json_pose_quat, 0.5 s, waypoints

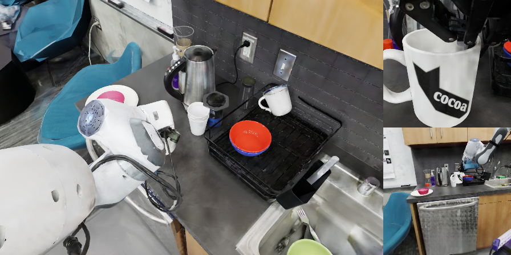R 661 -30 313, 62 -12 -78, -18 -98 1, 11. Camera 227 -279 910, 60 25 -76, 37 -93 -1
{"arm": {"position": [0.661, -0.030, 0.313], "rotation": [0.034, 0.938, -0.084, 0.334], "gripper": 0.011}}

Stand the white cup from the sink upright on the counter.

{"arm": {"position": [0.714, 0.069, 0.267], "rotation": [0.018, 0.942, -0.047, 0.332], "gripper": 0.000}}
